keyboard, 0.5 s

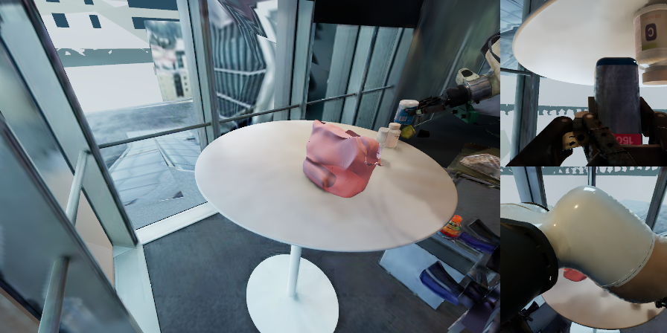R 647 248 826, -83 46 31, -34 0 -94, 41. Camera 382, -2 51 86, 100 4 0

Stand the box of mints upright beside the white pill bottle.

> a9 f50 s10 x41
